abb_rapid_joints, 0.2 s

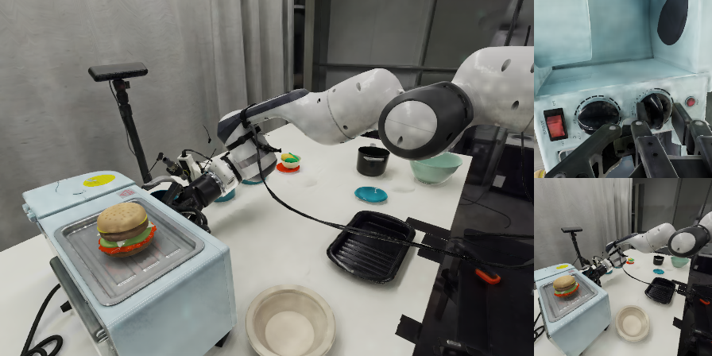R joints -10 82 14 -41 68 106 154, 805 184 92, 16 96 -24, -10 -22 -97, 29. Camera 291 501 488, 49 -74 -46, -84 -54 -3
MoveAbsJ [-9.7,82.4,14.1,-41.0,67.5,106.1,153.6], vmax, fine, tool0;
g_MoveTo 29.5;

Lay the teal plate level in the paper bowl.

MoveAbsJ [-10.6,81.2,13.7,-42.9,67.6,105.7,152.8], vmax, fine, tool0;
g_MoveTo 29.7;
